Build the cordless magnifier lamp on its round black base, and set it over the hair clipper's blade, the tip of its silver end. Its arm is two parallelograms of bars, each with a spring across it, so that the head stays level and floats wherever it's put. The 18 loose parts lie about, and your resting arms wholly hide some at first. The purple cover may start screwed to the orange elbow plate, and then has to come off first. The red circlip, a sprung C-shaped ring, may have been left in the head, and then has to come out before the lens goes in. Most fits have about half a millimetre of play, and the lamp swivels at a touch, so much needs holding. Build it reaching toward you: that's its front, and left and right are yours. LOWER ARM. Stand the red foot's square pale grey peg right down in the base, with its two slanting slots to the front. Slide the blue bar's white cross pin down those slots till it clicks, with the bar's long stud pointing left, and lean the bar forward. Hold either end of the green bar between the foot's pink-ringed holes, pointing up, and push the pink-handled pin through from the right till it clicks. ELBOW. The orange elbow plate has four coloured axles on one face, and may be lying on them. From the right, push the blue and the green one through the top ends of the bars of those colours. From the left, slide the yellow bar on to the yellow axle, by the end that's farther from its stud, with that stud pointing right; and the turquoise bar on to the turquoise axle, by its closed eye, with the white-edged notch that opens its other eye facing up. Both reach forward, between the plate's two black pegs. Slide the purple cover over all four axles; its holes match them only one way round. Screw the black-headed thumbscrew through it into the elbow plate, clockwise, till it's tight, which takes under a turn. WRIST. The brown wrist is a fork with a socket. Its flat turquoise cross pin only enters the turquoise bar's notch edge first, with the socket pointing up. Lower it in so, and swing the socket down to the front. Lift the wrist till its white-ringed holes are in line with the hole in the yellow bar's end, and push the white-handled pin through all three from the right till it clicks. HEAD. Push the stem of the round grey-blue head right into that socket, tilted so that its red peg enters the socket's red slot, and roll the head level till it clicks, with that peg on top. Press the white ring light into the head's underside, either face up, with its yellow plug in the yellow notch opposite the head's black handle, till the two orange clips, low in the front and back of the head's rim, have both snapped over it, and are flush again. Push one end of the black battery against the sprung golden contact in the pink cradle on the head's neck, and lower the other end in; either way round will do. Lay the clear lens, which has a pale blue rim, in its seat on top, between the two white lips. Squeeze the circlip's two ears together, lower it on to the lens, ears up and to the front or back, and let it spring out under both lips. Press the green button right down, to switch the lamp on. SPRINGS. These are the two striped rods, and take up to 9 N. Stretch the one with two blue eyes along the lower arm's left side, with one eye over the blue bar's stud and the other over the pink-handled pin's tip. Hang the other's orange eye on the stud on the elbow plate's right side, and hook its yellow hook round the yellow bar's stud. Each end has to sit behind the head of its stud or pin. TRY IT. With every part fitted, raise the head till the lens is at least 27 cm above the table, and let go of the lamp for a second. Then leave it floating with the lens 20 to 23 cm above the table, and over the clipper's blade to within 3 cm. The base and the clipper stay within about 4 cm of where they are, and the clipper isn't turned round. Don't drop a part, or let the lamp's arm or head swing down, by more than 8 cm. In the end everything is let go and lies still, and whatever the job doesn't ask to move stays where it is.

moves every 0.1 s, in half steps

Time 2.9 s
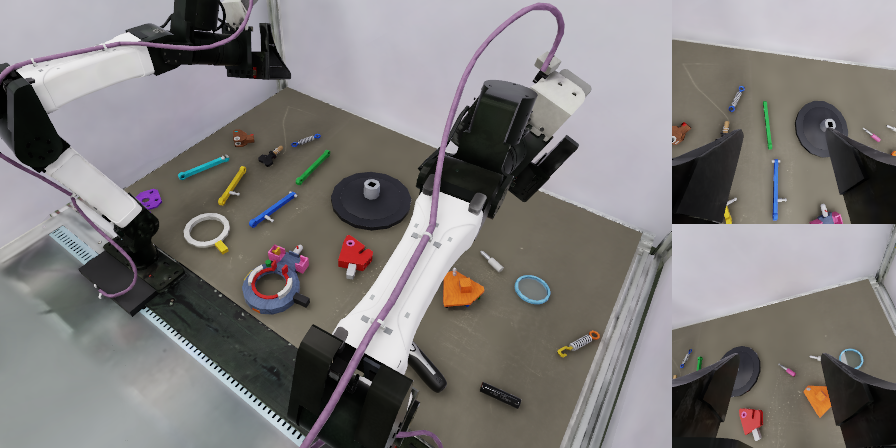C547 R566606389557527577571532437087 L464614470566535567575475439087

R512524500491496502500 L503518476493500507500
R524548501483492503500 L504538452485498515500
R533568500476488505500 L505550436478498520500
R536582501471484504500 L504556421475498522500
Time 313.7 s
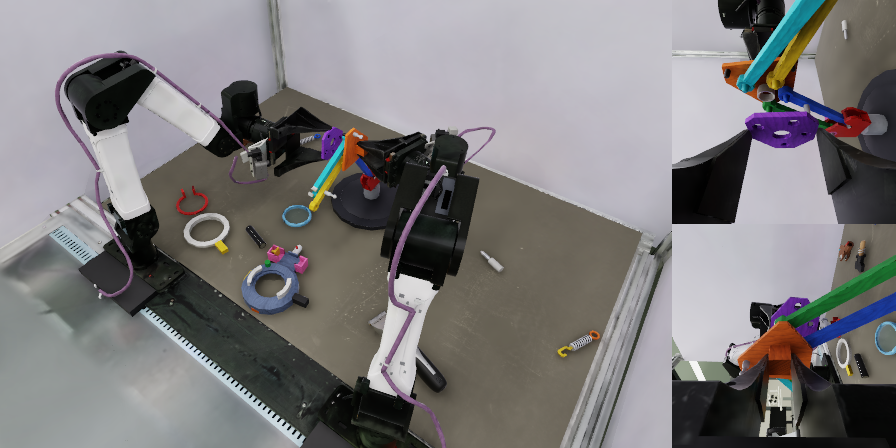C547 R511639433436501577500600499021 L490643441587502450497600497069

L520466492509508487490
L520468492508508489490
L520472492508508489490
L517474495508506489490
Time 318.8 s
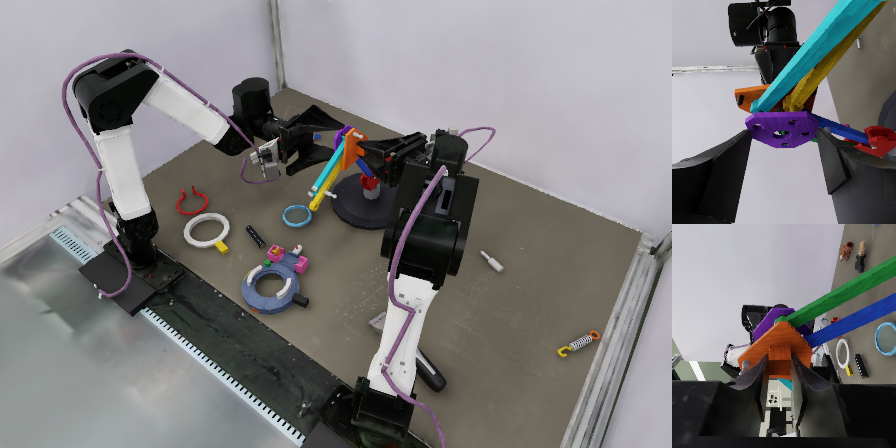C547 R511639433436501577500600499021 L496639436584500445501600502069

hold
hold
hold
hold
hold
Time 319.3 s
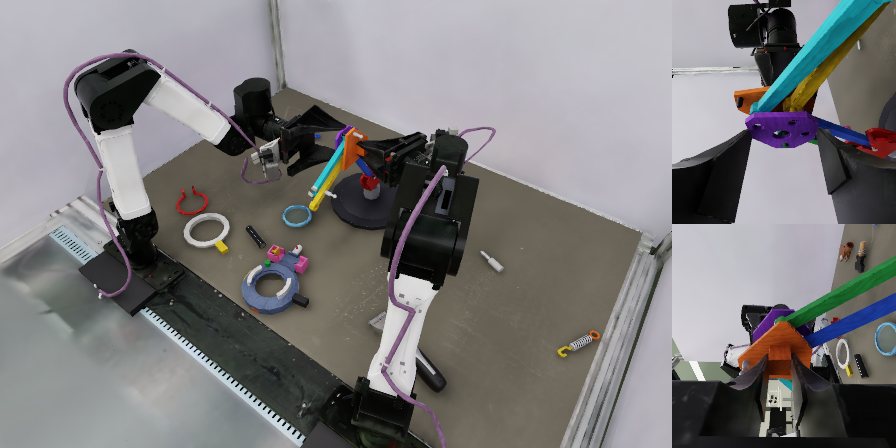C547 R511639433436501577500600499021 L497639436584500445501600502069

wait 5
L500500498502500498490
L503500496505500497490
L505500495502500498490
L507500495500500502490
L507500495
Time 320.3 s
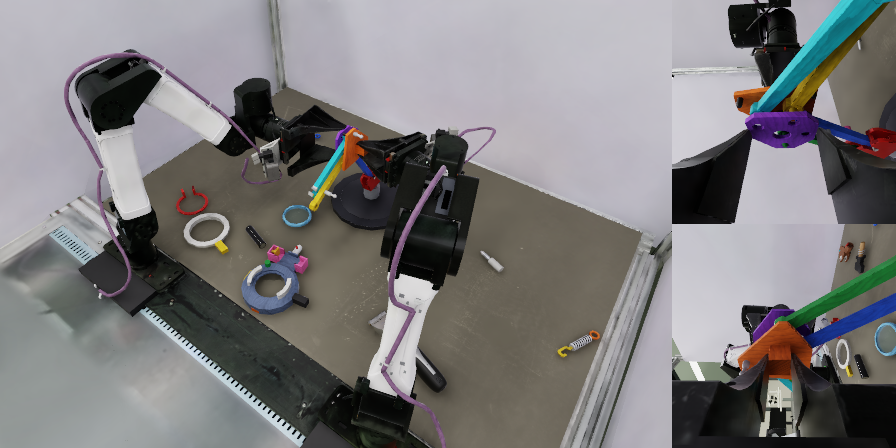C547 R511639433436501577500600499021 L497639435584500445501600502069

L506500493
L506500493
L506500493
L505500495
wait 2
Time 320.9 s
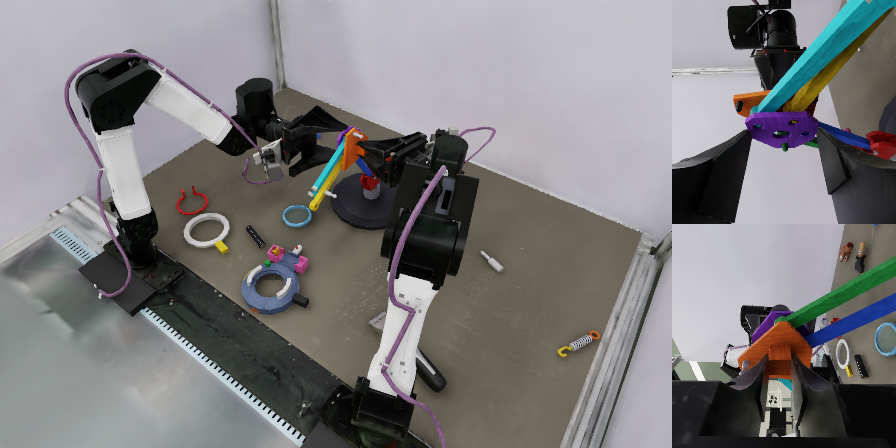C547 R511639433436501577500600499021 L498639435583500445501600502069

hold
hold
L499500494
L502500488500504500490
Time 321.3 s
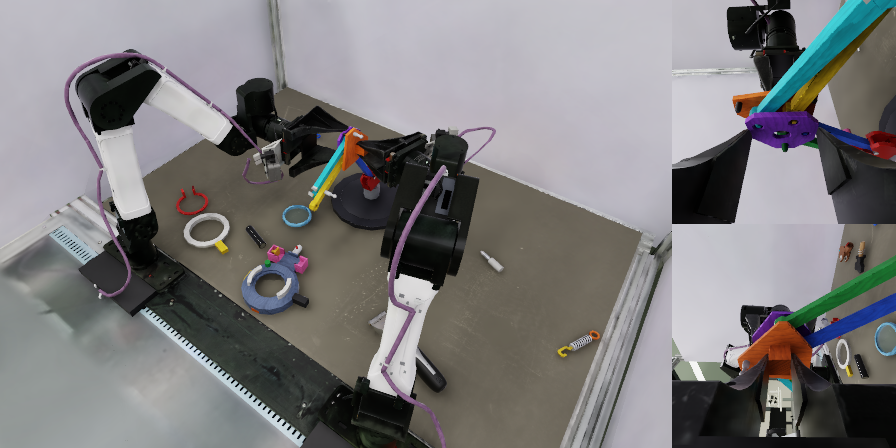C547 R511639433436501577500600499021 L498639435583501445501600502069

L504500482500506500490
L504500480500508500490
L504500482500508500490
L504500482500508500490
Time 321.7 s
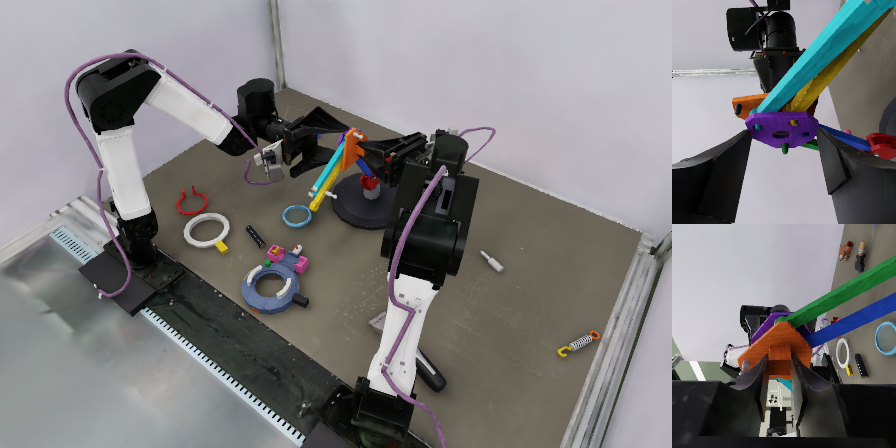C547 R511639433436501577500600499021 L498639434583501445500600502069

L502500482500508500490
L502500482500508500490
L502500482500508500490
L502500482500508500490
L501500484500506500490
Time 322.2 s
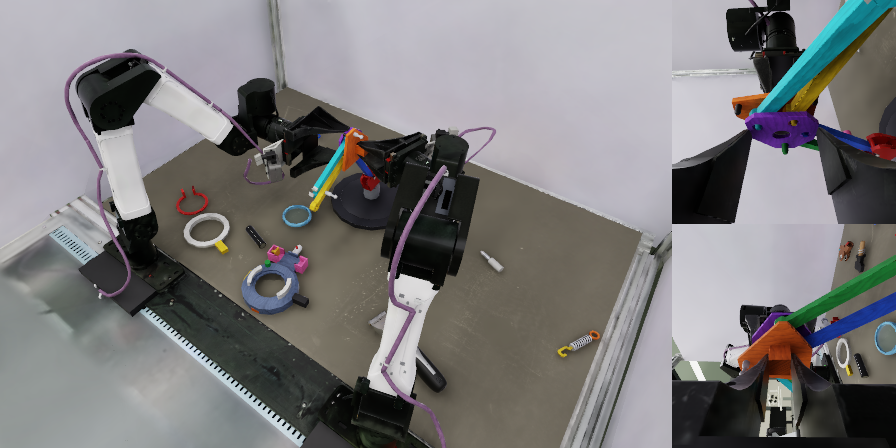C547 R511639433436501577500600499021 L499639434583501444500600502069

L501500484498506500490
L501500486498506500490
L501500486
L500500488
L500500488
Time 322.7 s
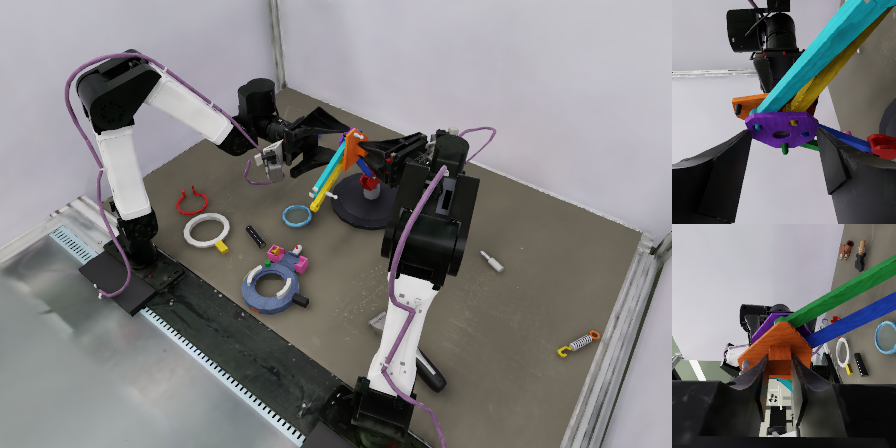C547 R511639433436501577500600499021 L499639434583501444500600502069

L500500488
L498500487
L498500487
L498500487
L498500487
L498500487
L498500487
L499500494500502500490
L500500500500500500490
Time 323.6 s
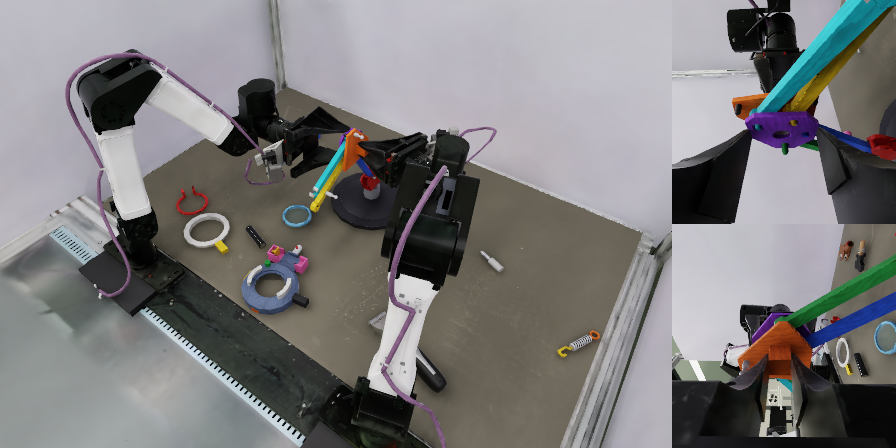C547 R511639433436501577500600499021 L499639434583501444501600502069

L500500500500500500520
L500500498500500500520
L500500498500500500519
L499502516
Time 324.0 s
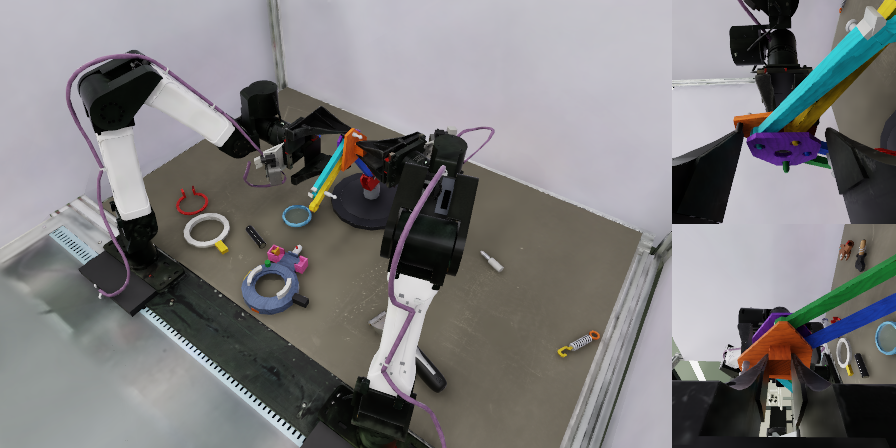C547 R511639433436501577500600499021 L499639430580501440501600502087

L496502530500490500500
R504498499 L496502530500490500500
L496502530500490500500
L496502528500490500500
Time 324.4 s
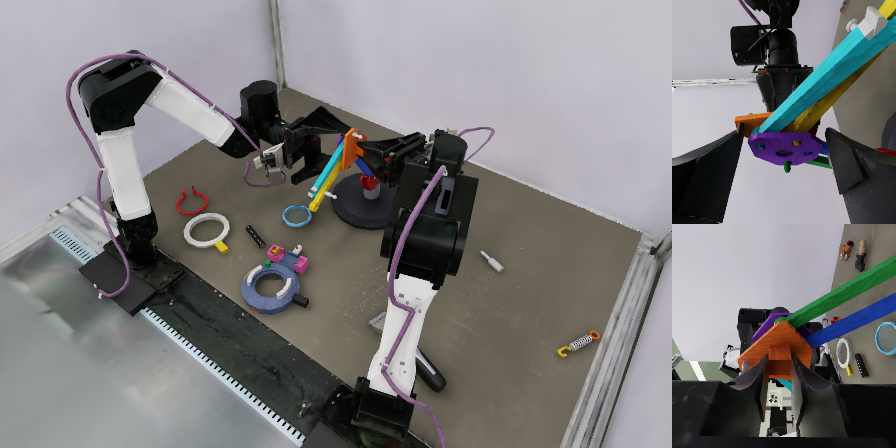C547 R511640433436501577500600499021 L499639430580500440501600502087

L497504524500492502500
L498504518500492502500
L500504512
L501504506
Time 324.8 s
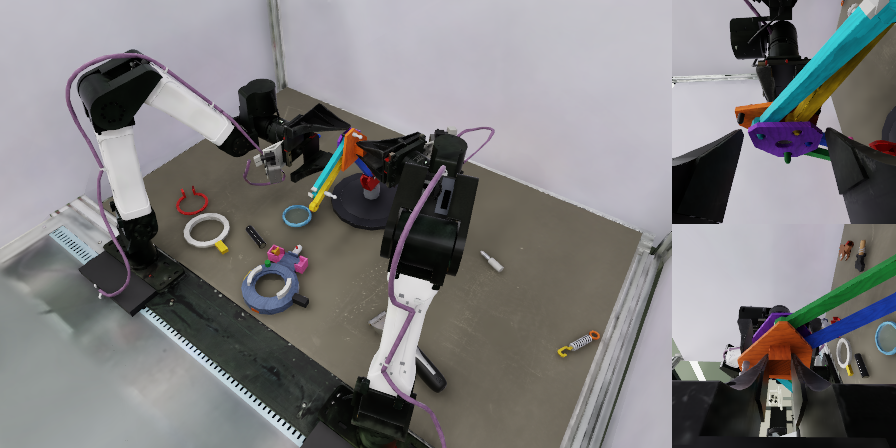C547 R511640433436501577500600499021 L499639432582500442501600503087

L501504504
L502504502
hold
hold
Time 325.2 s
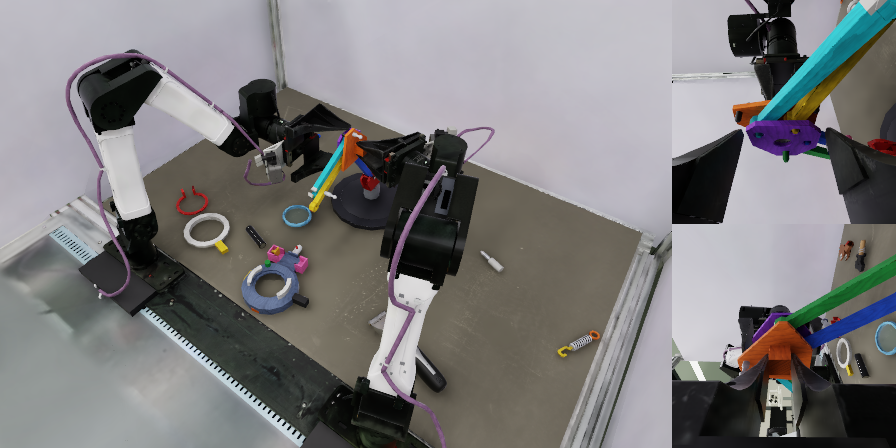C547 R511640433436501577500600499021 L499639433582501443501600502087

hold
hold
hold
hold
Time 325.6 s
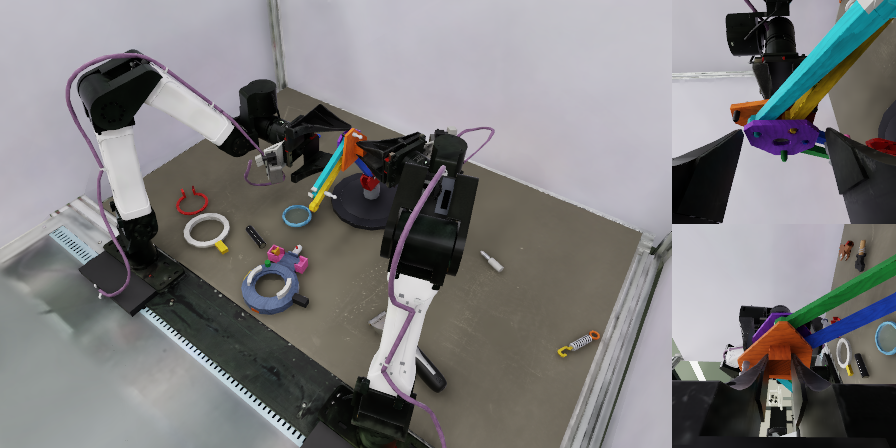C547 R511640433436501577500600499021 L499639433582501443500600502087

hold
L483496511
L469496522
L447490538492494498500
L430486543486492499500
L438484522486496499500
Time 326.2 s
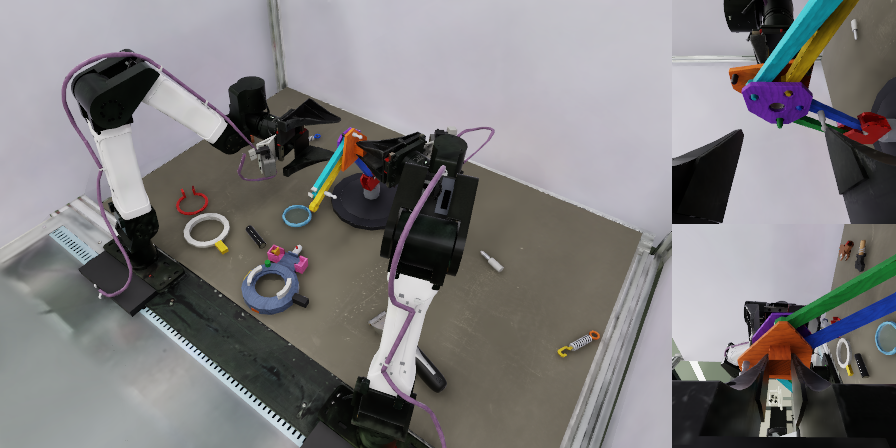C547 R511640433436501577500600499021 L491640442587500451499600497087

L448474516478492496482
L457470512471488494482
L456478516460482496486
L454478525456476495500
